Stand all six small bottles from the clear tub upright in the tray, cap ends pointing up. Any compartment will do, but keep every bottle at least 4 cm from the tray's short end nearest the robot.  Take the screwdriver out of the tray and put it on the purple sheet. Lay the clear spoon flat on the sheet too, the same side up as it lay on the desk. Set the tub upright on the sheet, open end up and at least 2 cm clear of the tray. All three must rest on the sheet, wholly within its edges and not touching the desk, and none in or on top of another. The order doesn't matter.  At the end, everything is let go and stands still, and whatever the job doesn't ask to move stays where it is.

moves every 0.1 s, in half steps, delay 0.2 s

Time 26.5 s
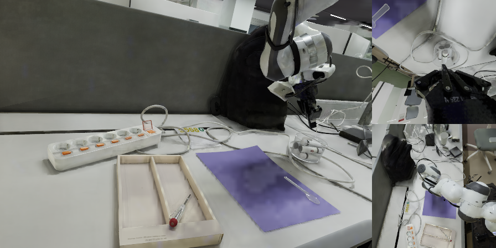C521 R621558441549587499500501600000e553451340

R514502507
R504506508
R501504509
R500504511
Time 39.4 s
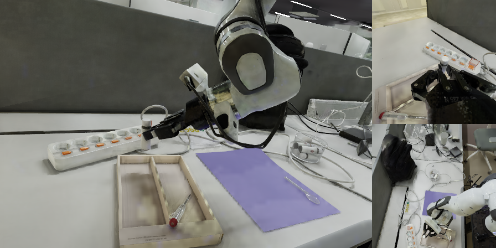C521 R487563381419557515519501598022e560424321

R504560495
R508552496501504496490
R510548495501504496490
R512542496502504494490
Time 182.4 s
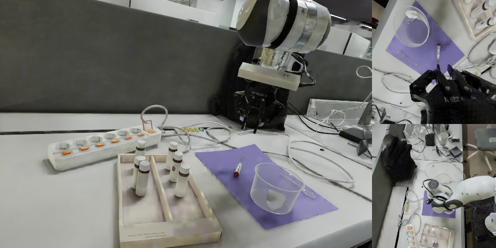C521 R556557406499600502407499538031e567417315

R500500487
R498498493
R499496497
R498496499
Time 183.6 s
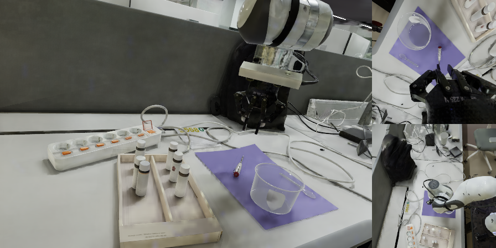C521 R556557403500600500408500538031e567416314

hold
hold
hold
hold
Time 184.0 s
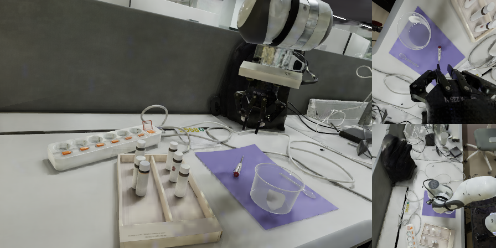C521 R556557403500600500407500538031e567416314

hold
hold
hold
hold
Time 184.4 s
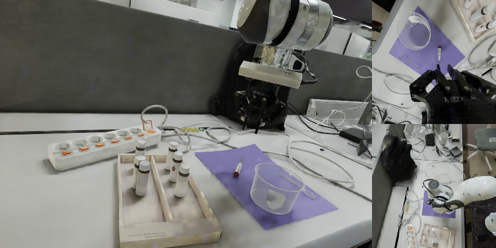C521 R556557403500600500407500538031e567416314

hold
hold
hold
hold
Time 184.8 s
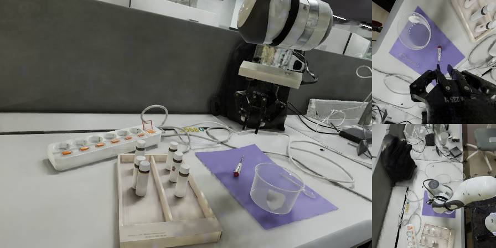C521 R556557403500600500407500538031e567416314

done
